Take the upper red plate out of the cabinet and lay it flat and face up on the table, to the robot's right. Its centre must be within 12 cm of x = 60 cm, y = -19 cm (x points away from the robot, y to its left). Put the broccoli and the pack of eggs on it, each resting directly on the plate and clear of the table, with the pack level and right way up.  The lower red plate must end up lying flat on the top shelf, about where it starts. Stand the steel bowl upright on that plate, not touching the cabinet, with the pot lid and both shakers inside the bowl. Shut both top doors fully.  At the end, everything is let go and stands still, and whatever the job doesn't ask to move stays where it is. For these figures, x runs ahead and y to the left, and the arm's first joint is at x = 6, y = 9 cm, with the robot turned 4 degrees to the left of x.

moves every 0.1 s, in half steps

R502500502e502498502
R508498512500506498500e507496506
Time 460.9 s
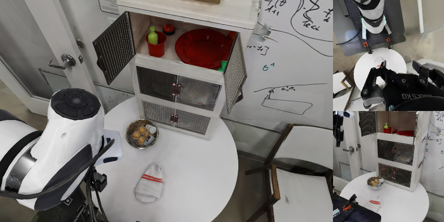C557 R438651289473596492416481550088e416565183

R515498526501512496500e514490513
R527496545503520495500e524482523
R540494563504528493500e535474536
R553492580504534491500e547466549
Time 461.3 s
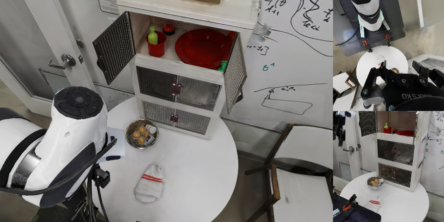C557 R440651293475597496420481557088e418564184

R562490595504542489500e556462563
R571492609504548489500e562458576
R579494621504554489500e563456589
R589498633505558487500e565456601
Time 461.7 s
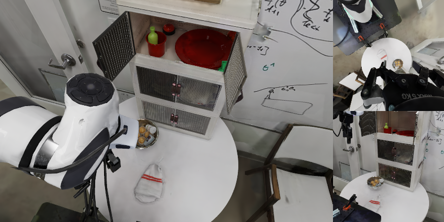C557 R451650309481598507437482575088e425559193

R597502641507562487500e562458613
R604506648509566486500e560462623
R609508654511568486500e554468632
R610510656513570486500e547474637
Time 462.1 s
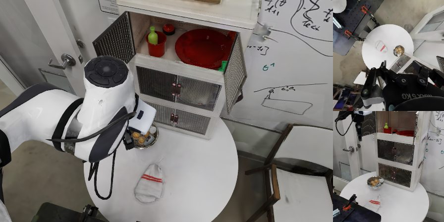C557 R465651329492598519464480591088e433554207

R612510658515570485500e540482643
R612510658520568484500e531488645
R610508658522566484500e523496646
R604506657526564485500e514504646
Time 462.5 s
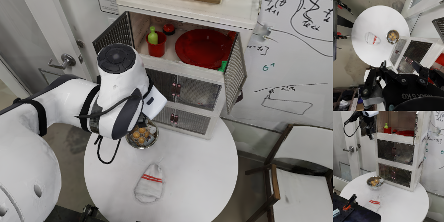C557 R478652348505596529491472596088e437552222

R599502653530560484500e505510642
R589496649532554484500e498516638
R578492645534548485500e491522631
R567488637533542487500e486526624
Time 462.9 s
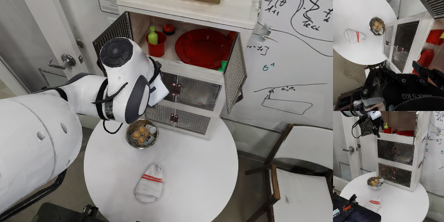C557 R491652371523588542517454587088e437554242

R557484628535536487500e482530615
R544480620535530489500e476532605
R532474613533524489500e472532594
R521474603531520490500e470532584
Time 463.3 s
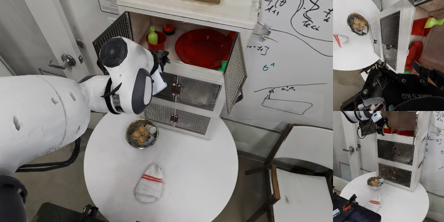C557 R497650386534578552528439574088e435558255

R514474589526516491500e473530572
R509476575522512492500e476526558
R506478558518508493500e480522547
R507482542513506495500e485516534
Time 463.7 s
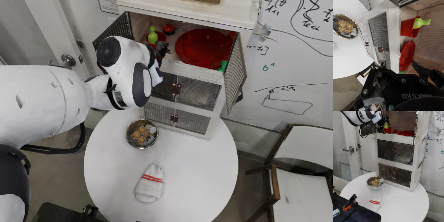C557 R497648396538572558530431565088e432561263

R508486528509504496500e489510522
R508488518505502497500
R505490513
R506490511
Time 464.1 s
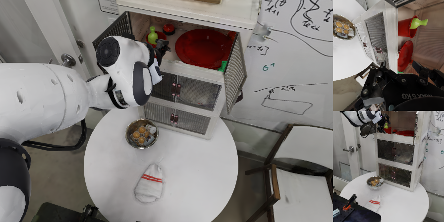C557 R497647398539570559530429564088e431562264

R504492509
R504492509
R505494507
R505496505
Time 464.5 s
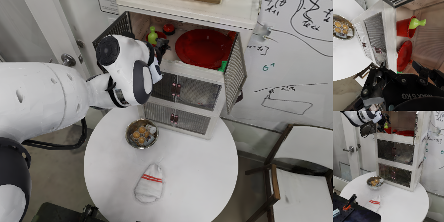C557 R497646399540570560530429563088e431562265

R504498503
hold
hold
hold
hold
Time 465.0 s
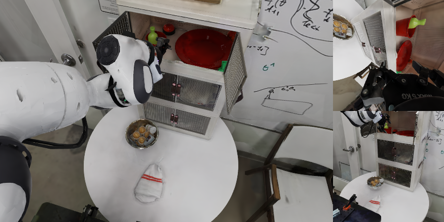C557 R498646399540569560530428563088e431562266

R503510523500500500460
R509518547502502500460
R514528568502502500460
R520534582502504500460
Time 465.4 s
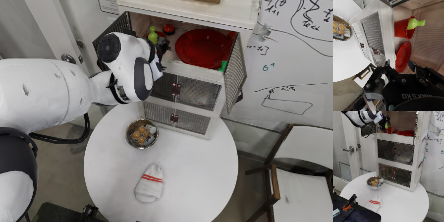C557 R498647404541569560530428562060e431565270

R522538588502504500460
R524538593502504500465
R522538590500502500475
R523536586498502502485
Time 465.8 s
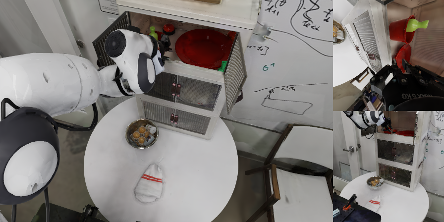C557 R500653416542568561531427560023e433572280

R522536572493502505495
R520536559491502506500
R518534549486502509500
R518534543485502511500
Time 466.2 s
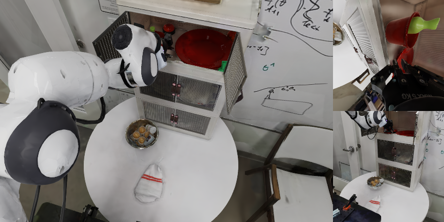C557 R503657423542570558534429562020e435579286

R516532540485500511500
R514534540485500511500
R513530533488500510500
R512526529490498508500
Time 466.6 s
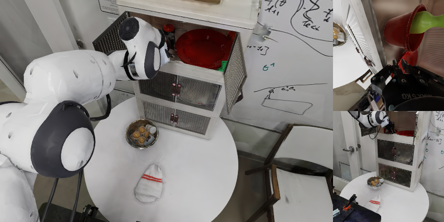C557 R505662428540575552538435566020e439585290

R515518526495498505500
R519512524
R524508523500498502500
R526506524
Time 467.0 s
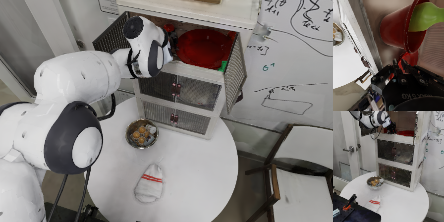C557 R508664431540575552538434565020e441588293

R522502521502498500500
R521500517504500501500
R518494510510506500500
R515488505515510499500
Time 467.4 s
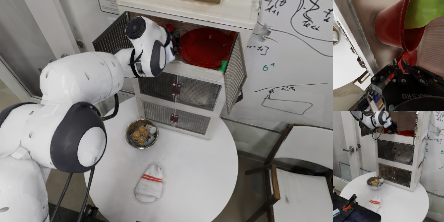C557 R511663433542573554538432563020e441591294

R515482499519514496500
R509480496520514494500
R513474488522514492500
R515472485522514492500
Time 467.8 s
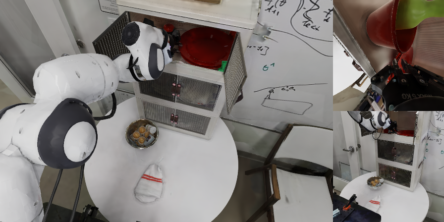C557 R511661434547567558539426554020e438592295

R520472482522514490500
R525474479522512490500
R533478478522510490500
R539480478522510492500
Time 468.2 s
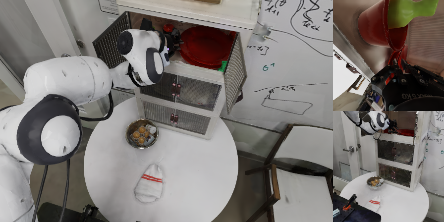C557 R513656434554556563537417542020e431593297

R539486478520508494500
R537488479517508495500
R526494481513506499500
R520498484506506499500
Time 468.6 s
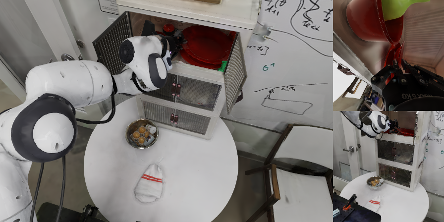C557 R516654433556549566534413535020e429596298

R513500484504504501480
R513498486502504502480
R511498486502504502482
R513498484502504502493
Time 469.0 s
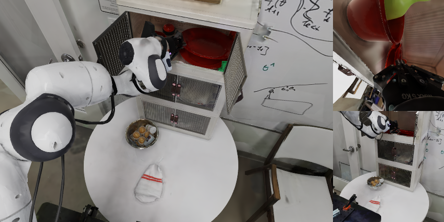C557 R516655432557548566535413534004e428596298

R515494489
R514488491
R514488493
R514488493
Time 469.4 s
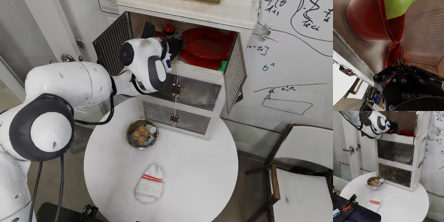C557 R516655432557549566536413533003e428596298

R512490492
R512490492
R512490492
R511492494
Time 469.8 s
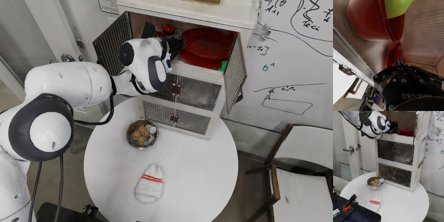C557 R516655432557548566535413533003e428596298

R511492494
R511492494
R511492494
R511492494
R511492494
R511492494
R511494494
R511494494
R511494494
R511494494
R511494494
R511494494
R496476481495490495497
R481456465492478488497
R459434453496472481497
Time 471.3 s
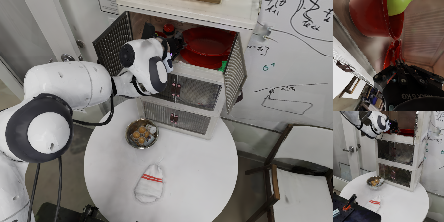C557 R517652430556546569529411536004e427593297

R436422446500472480497
R403426429507478487497
R372438416509484496497
R349450401509488504497
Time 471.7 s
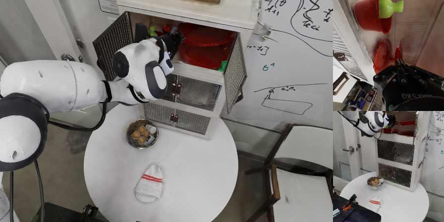C557 R511637420555536576515407533003e420584290

R344456388510492510497
R351476373507502516497
R363498363504508519497
R378534352499522524497
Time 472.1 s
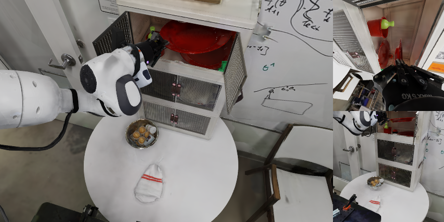C557 R496629401557533575520406527003e402576276

R391564346496530528497
R402584345492540529497
R411586347490544527497
R434578366489546524497
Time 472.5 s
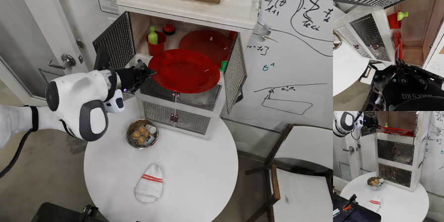C557 R485643376565548559541413526003e383575261

R457570385489546522497
R501570425487542522497
R539574459483538525497
R584584501475532532497
